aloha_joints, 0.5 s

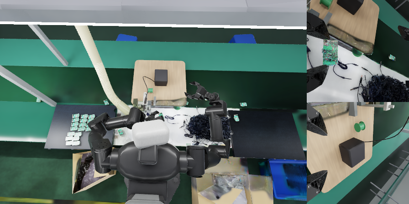R joints -15 -38 -1 -100 2 17 62, 569 -269 259, 60 61 -52, 80 -45 39, 76. L joints -44 32 -63 -135 78 76 51, 342 -58 195, 52 -47 -72, -84 -41 -34, 56. Camera -40 -34 1407, 38 3 -92, 4 -100 -1
[-0.762, 0.550, -1.099, -2.349, 1.358, 1.328, 0.895, 0.60, -0.264, -0.659, -0.013, -1.740, 0.041, 0.291, 1.078, 0.82]

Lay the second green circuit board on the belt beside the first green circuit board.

[-0.762, 0.550, -1.099, -2.349, 1.358, 1.328, 0.896, 0.47, -0.246, -0.902, 0.279, -2.055, -0.055, 0.020, 1.391, 0.82]
